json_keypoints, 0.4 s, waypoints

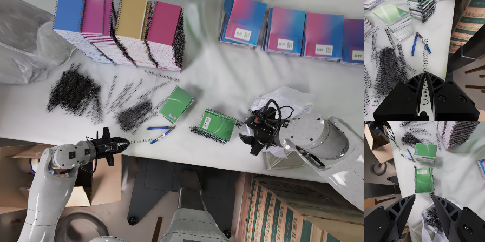R 363 -121 237, 3 38 -92, 95 -29 -9, 40. L 247 307 49, 20 -56 -80, -95 -30 -3, 11. Camera 333 83 931, 4 1 -100, 14 -99 -1
{"right": {"points": [359.4, -166.5, 347.8, 334.6, -112.1, 239.5, 391.8, -129.6, 234.3]}, "left": {"points": [223.0, 374.4, 145.7, 232.1, 302.2, 49.0, 262.1, 311.6, 49.9]}}

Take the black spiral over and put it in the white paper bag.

{"right": {"points": [359.4, -166.6, 348.0, 334.7, -112.3, 239.6, 392.0, -129.8, 234.4]}, "left": {"points": [275.4, 295.8, 259.5, 292.4, 221.0, 166.7, 311.6, 221.1, 172.3]}}
